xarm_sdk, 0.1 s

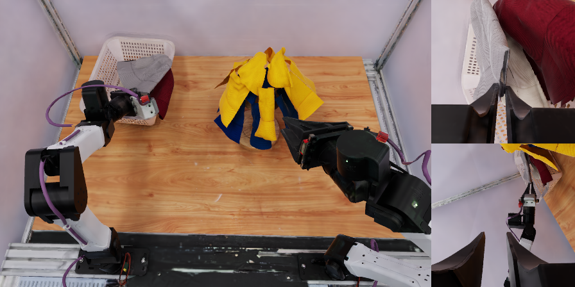R 207 -135 391, 89 34 -31, -35 6 -94, 25. L 484 285 151, 81 -47 -36, -50 -21 -84, 8. Camera -161 -6 962, 50 3 -87, 3 -100 -2
right.set_servo_cartesian([207.5, -135.1, 390.8, -108.3, 9.7, -72.2])
right.set_gripper_position(248)
left.set_servo_cartesian([484.1, 284.5, 151.3, -113.1, -23.6, -110.4])
left.set_gripper_position(83)

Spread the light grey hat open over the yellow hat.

right.set_servo_cartesian([207.5, -135.2, 390.9, -108.3, 9.7, -72.2])
right.set_gripper_position(252)
left.set_servo_cartesian([486.5, 281.9, 154.1, -112.2, -23.4, -111.7])
left.set_gripper_position(47)
